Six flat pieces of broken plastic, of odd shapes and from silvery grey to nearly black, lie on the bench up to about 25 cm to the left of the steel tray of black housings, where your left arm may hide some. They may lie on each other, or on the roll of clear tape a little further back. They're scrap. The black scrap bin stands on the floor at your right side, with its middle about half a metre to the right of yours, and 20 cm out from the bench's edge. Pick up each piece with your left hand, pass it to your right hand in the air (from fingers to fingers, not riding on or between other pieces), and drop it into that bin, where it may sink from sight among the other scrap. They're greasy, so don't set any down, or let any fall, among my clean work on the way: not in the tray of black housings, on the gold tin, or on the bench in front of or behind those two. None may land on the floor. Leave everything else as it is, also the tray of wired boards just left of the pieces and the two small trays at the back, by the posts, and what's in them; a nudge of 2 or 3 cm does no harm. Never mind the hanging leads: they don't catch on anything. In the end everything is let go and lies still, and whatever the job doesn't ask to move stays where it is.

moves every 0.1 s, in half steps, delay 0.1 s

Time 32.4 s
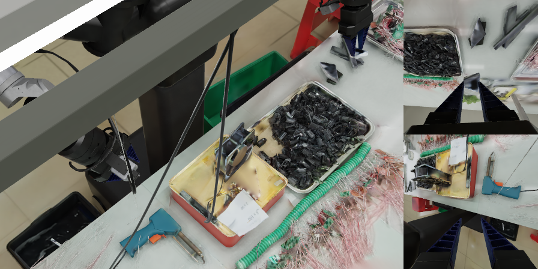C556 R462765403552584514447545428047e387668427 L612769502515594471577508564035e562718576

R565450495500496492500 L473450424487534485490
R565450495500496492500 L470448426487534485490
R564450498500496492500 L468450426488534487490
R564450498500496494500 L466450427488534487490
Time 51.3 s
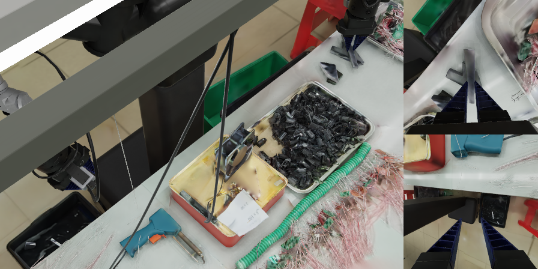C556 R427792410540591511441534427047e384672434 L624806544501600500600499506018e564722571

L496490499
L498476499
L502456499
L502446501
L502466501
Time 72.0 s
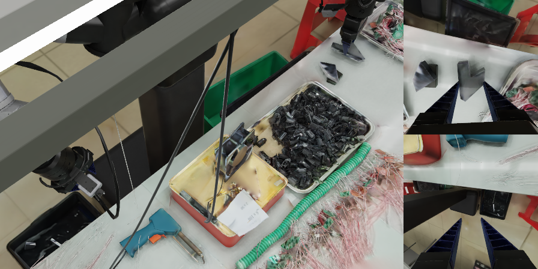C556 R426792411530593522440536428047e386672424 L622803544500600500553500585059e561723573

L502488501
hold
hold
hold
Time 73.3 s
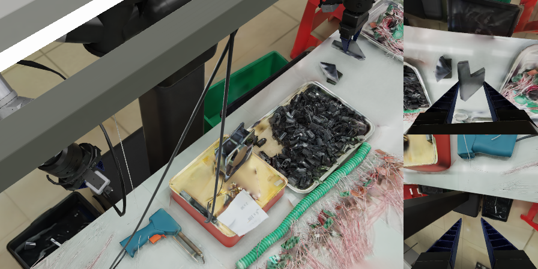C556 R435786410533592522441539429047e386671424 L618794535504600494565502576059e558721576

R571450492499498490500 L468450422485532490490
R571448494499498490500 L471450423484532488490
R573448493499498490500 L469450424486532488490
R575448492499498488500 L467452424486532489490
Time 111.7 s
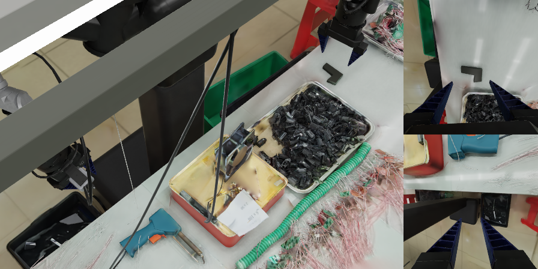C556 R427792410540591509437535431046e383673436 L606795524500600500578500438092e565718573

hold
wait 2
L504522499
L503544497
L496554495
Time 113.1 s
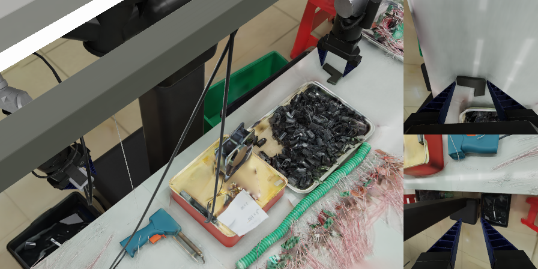C556 R427792410540591509437535431046e383673436 L607809523500600500578500438074e564724570

L500502500500500500460
L500502500500500500460
L498502501500500500460
L498482501
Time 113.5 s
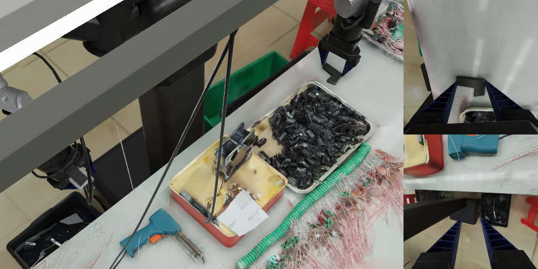C556 R427792410540591509437535431046e383673436 L607809523500600500578500438070e564724571

L500464500
L504436499
L502420499
L502450499
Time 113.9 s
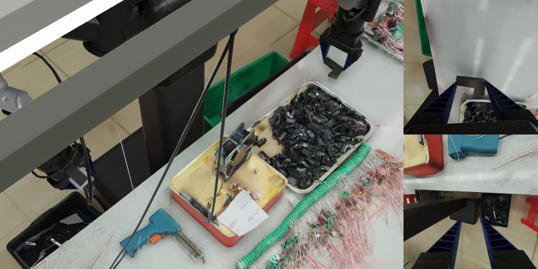C556 R427792410540591509437535431046e383673436 L607800523500600500579500438070e565721572

L500486500
hold
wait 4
R523484493501498498500 L490484480494502502490
R547468488501498496500 L480470460490504503490
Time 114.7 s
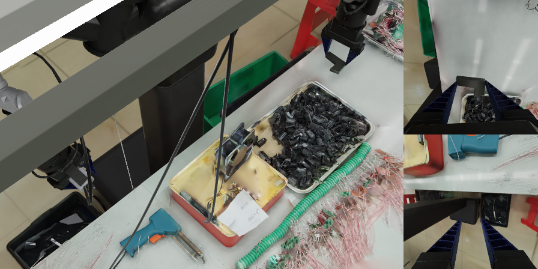C556 R427792410541591509437535431046e383673436 L606795523500600499578500438070e565719573

R572450483502496491500 L471454438484506503490
R586438481503496489500 L464442421480508502490
R594434480501494489500 L463438417478508502490e515484500
R594434485501494489500 L463440417478510502490e520480498
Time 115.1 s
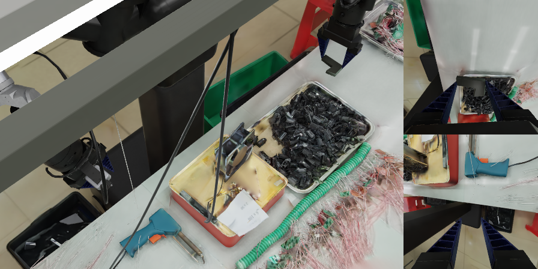C556 R445779405547588511441540430046e385670431 L598784507496599485576493435070e566718572

R595434489503494489500 L464440421480510502490
R596434486501494489500 L463438417480508502490
R597432488500494487500 L463438417480508502490
R596432492500494487500 L461438418480510502490
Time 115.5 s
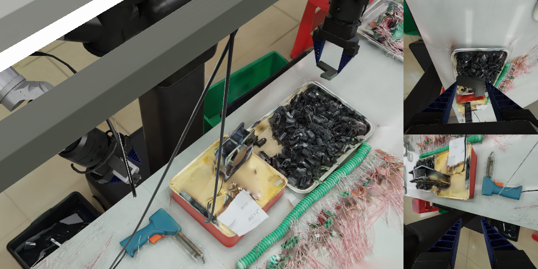C556 R462767403552584514446545429046e386669426 L590773493492596473573487433070e570717571

R597434496501496489500 L463438419480510502490e531490478
R598434498501494489500 L461440418478508502490e532490476
R596432501500494487500 L459440418478508502490
R597432503500494487500 L457440419480510504490
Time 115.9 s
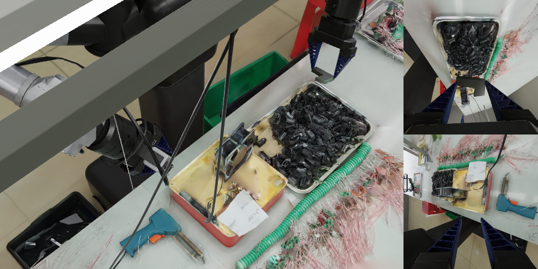C556 R485752403559579517452551429046e391669415 L581759474488590457569477432070e576716564

R596432507500494487500 L459438418480510502490
R596432507500496487500 L461438418478510502490
R597432509501496489500 L459438416478510502490
R595432510499496490500 L457438417478508504490
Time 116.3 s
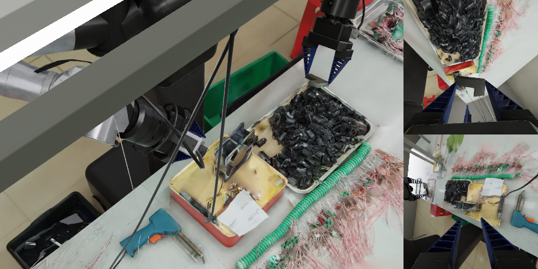C556 R505738405565573520459556428046e400667403 L573746457483582446566469432070e583717555

R596432513499496488500 L457438417478508504490
R595432518500494487500 L457438419478508502490
R594430520500494487500 L457438419478510502490
R593430518500496487500 L457438419480510504490
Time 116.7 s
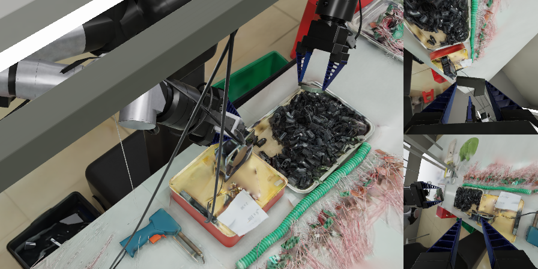C556 R524725408570568523466560427046e413662393 L563734440477572435563460433070e589718542

R592430523501496489500 L459438418480508504490
R591430525501498489500 L459438418478508502490
R576442523500498492500 L465450431486504502490
R560454520 L471460446
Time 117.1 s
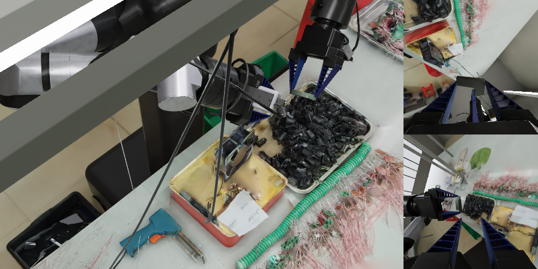C556 R542712414574563525472562427046e426657388 L555722424472562427561453436070e592718528

R534474509 L481474470
R511488501 L488486487
L492492494
L493492496
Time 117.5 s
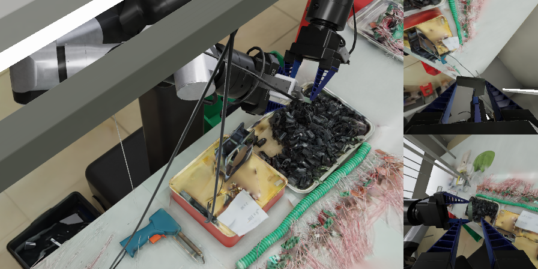C556 R546708415574562525472562427046e431654388 L552718420472562427561453436070e594716520

L493492496
L491494497
L491494497
L493496498
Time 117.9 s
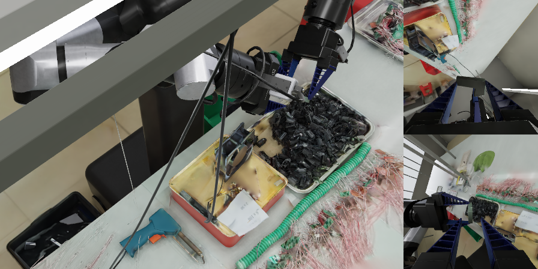C556 R546708415574562525472562427046e431654388 L551716419472562427561453437070e594715518

L495496497
L495496497
L493496498
L493496498
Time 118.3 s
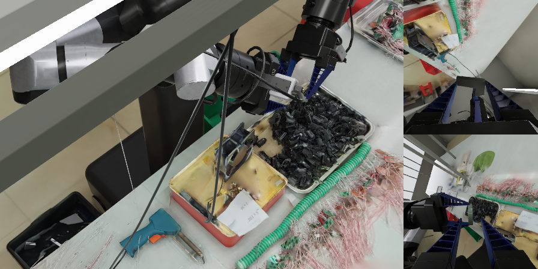C556 R546708415574562525472562427046e431654388 L550716419472562427561453437070e594714517

L493494498
L494494495
L494496495
L495496497
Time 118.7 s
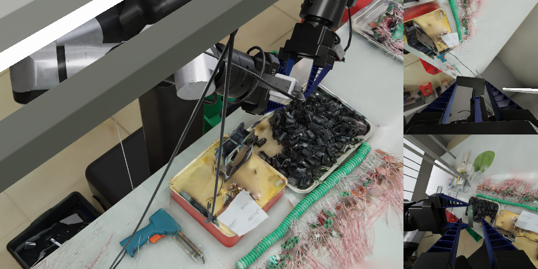C556 R546708415574562525472562427046e431654388 L549715419472562427561453436070e594713516

L495496497
L495496497
R500500500500500500460 L498498499
R500500500500500500460
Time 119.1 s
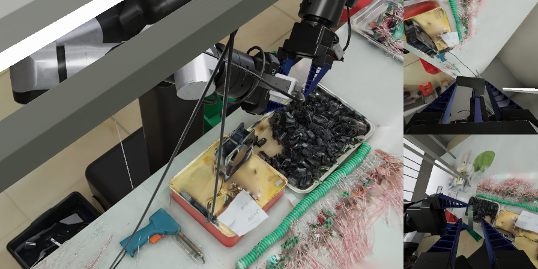C556 R546708415574562525472562427040e431654388 L548714418472562427561453437070e594713515

R500500500500500500467
R500500500500500500487
R500502500500500500491
R500502500500500500491
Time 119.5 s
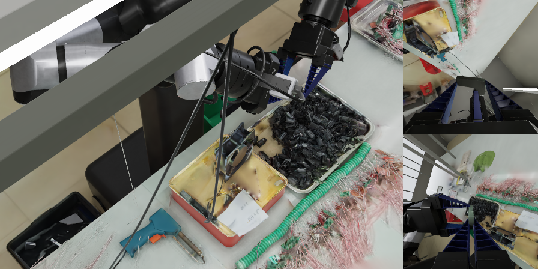C556 R546708415574562525472562427009e431654388 L548714418472562427561453436070e595713515

R500502500500500500491
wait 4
L498500501500500500514
L498500501500500500513
L498500501500500500510
hold
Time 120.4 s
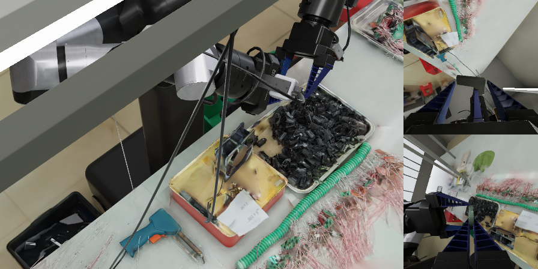C556 R546708415574562525472562427009e431654388 L548714418472562427561453436081e595712515

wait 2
L513474530
L524448560
L522460539
L509488510
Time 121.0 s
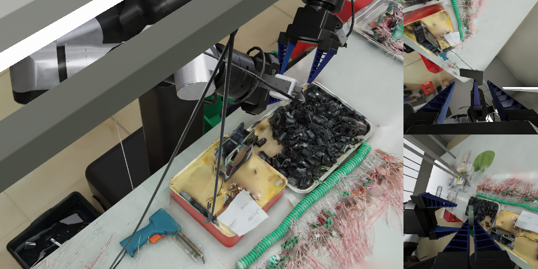C556 R546708415574562525472562427009e431654388 L550707426472562427561453437081e596709519

hold
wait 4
R494506485501504502491e494502500
R473528443503512510491e478510502
R438564389506522519491e457522504
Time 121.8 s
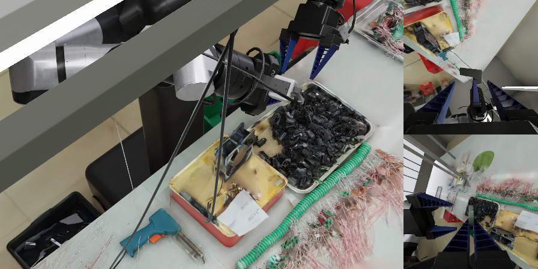C556 R544710411573564523468562428010e427656388 L550707426472562427561453436081e596709520

R396596353512532526491e436534511
R348622345520538534491e420542519
R301640363530540537491e413544532
R262648402537540535491e407544546
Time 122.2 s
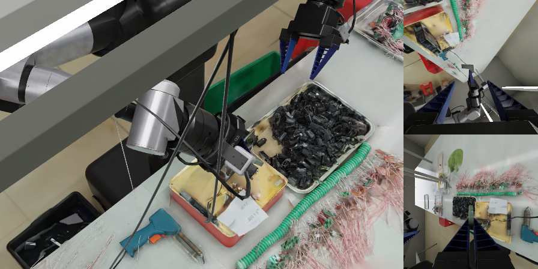C556 R519730385564575516443560444010e416662392 L550707426472562427561453436081e596709520

R237644457543540531491e406544561
R231632515549538525491e409546573
R255604568553536516491e421542580
R283578600550534508491e435532582
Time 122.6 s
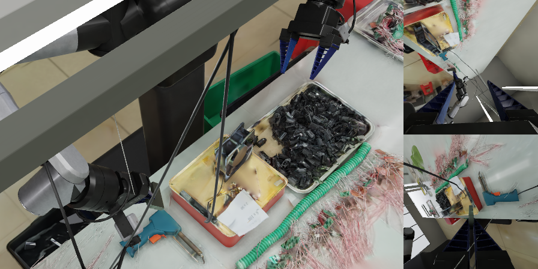C556 R460760382554580528420559487010e396672406 L550707426472562427561453436081e596709520

R322554617544532501491e447524580
R365534613535528498491e461518572
R408516592526520496491e473512556
R448506557516512497491e487508533
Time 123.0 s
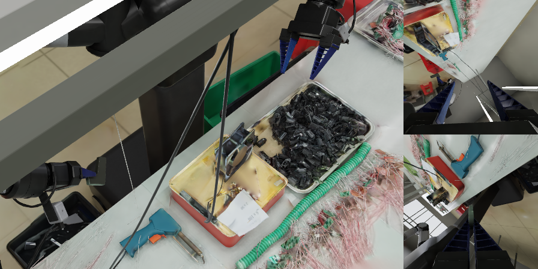C556 R433768402560571537421559515010e387676419 L550707426472562427561453436081e596709520

R482502522506506498491e495502512
R495500506
hold
hold
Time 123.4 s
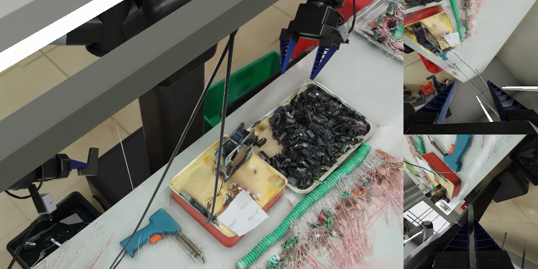C556 R429768407562569538422559521010e385677423 L550707426472562427561453436081e596709520

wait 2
R488512495496502501491e499506502
R464540477485504506491e493516512
R429578458471508515491e487534527
R397612449461510522491e484552538
R368640456457510530491e486572544
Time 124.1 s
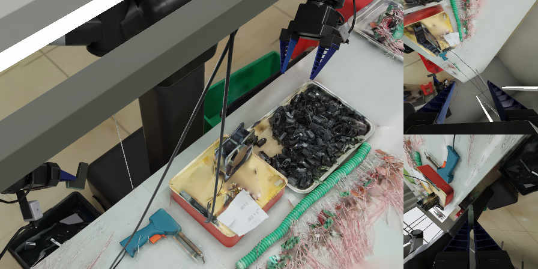C556 R414783400556580520417554513010e384684428 L550707426472562427561453436081e596709520

R353662475458506535491e493590546
R352680508466500539491e502606543
R370692541475488541491e515618537
R398696572483476541491e530624531
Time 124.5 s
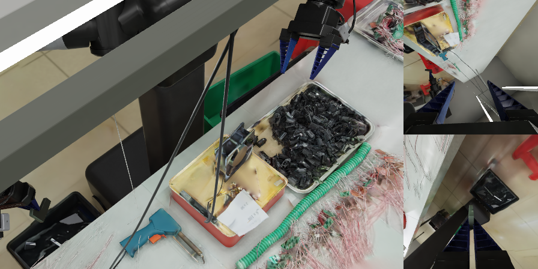C556 R382821401529596497404529498010e385704437 L550707426472562427561453436081e596709520

R437688592490466536491e545622524
R475672599497456532491e558616518
R508650589502448527491e565606510
R532622572503446518491e568590503
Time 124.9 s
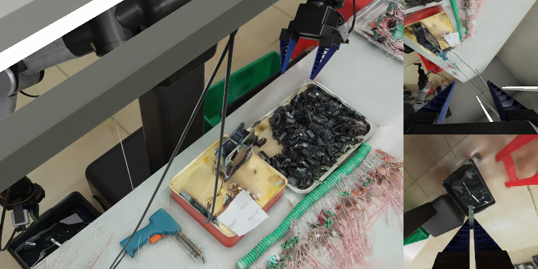C556 R373853418507600497405506471010e393725442 L550707426472562427561453436081e596709520

R541594553501450512491e563570500
R538566537503462510491e550550500
R526538517502476506491e530528497
R513514500498492501491e512510497
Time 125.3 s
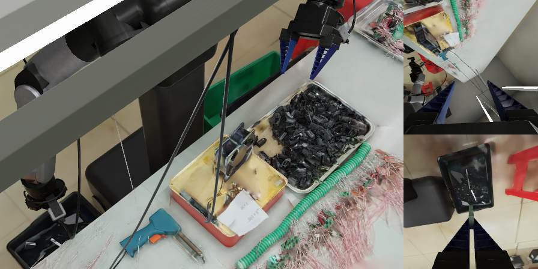C556 R381872429498600500420499440010e404738443 L550707426472562427561453436081e596709520

R504502499
hold
hold
hold
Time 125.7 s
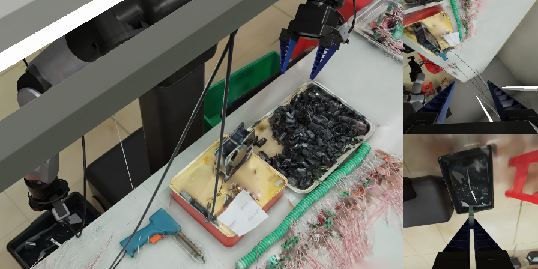C556 R381872429499600500420499440010e405739442 L550707426472562427561453436081e596709520

hold
R500500500500498500539
R500500500500500500539
R500500500500500500529
R500500500500500500509
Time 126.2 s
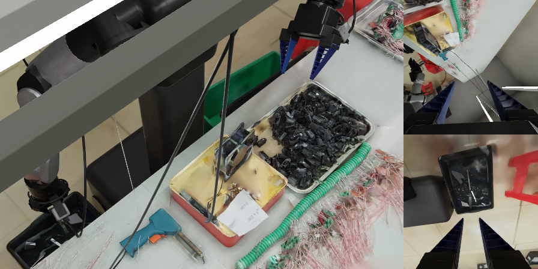C556 R381872429499600499420499440042e405739442 L550707426472562427561453436081e596709520

hold
hold
hold
R500480500
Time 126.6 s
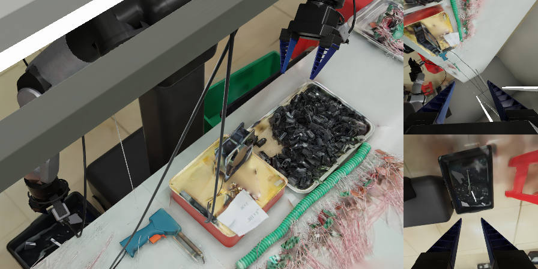C556 R381872429499600499420499440047e404738442 L550707426472562427561453436081e596709520

R500458500
R501436504
R508424506
R507420504
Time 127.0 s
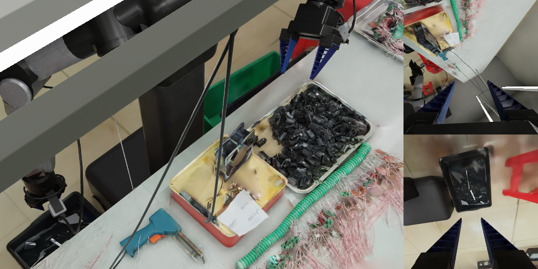C556 R380859428498600499420498440047e393726444 L550707426472562427561453436081e596709520

R507420504
R504452501
R504486501
hold
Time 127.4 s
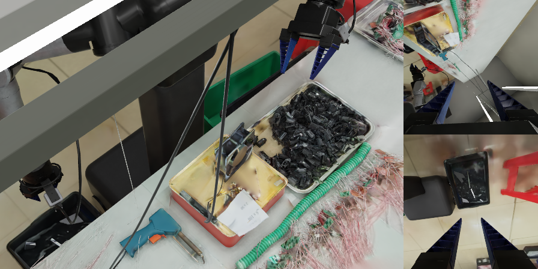C556 R381849429499600499420499440047e387715445 L550707426472562427561453436081e596709520

hold
hold
hold
hold
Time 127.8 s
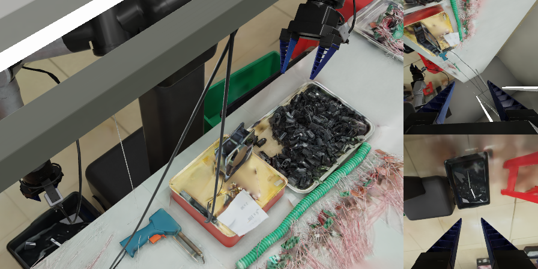C556 R381849429499600499420499440047e387714445 L550707426472562427561453436081e596709520

hold
hold
hold
hold
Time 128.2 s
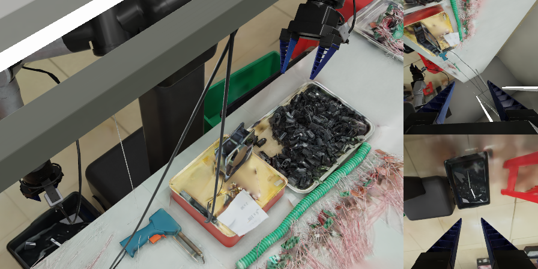C556 R381849429499600499420499440047e387715445 L550707426472562427561453436081e596709520

hold
hold
hold
hold
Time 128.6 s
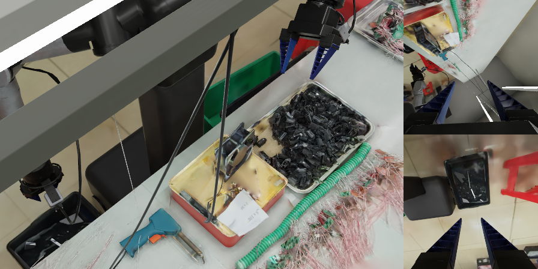C556 R381849429499600499420499440047e387715445 L550707426472562427561453436081e596709520

done
